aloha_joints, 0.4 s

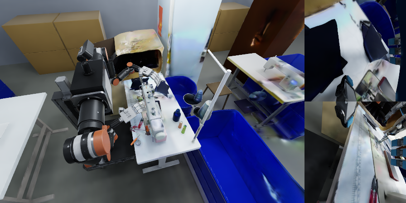R joints 94 -101 0 55 -105 -74 -38, 219 26 41, 7 52 -85, -98 18 3, 141, tips -102 -34 150, -164 -201 127, -134 -218 125, -105 -237 123. L joints -89 -91 -126 104 -81 -80 -100, 457 333 93, 4 4 -100, 98 -21 3, 141, tips -104 36 147, -156 203 128, -125 218 128, -93 232 128. Camera 230 -777 1038, 16 65 -74, 97 -24 0
[-1.560, -1.587, -2.195, 1.823, -1.413, -1.398, -1.739, 0.98, -0.104, 0.036, 0.147, -0.156, 0.203, 0.128, -0.125, 0.218, 0.128, -0.093, 0.232, 0.128, 1.646, -1.757, -0.009, 0.967, -1.825, -1.293, -0.662, 1.00, -0.102, -0.034, 0.150, -0.164, -0.201, 0.127, -0.134, -0.218, 0.125, -0.105, -0.237, 0.123]

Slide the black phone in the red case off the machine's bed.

[-1.560, -1.587, -2.195, 1.823, -1.413, -1.398, -1.739, 0.98, -0.104, 0.036, 0.147, -0.156, 0.203, 0.128, -0.125, 0.218, 0.129, -0.093, 0.231, 0.128, 1.723, -1.936, -0.039, 0.523, -1.786, -1.466, -0.211, 1.00, -0.102, -0.034, 0.150, -0.164, -0.201, 0.127, -0.135, -0.219, 0.125, -0.105, -0.237, 0.123]
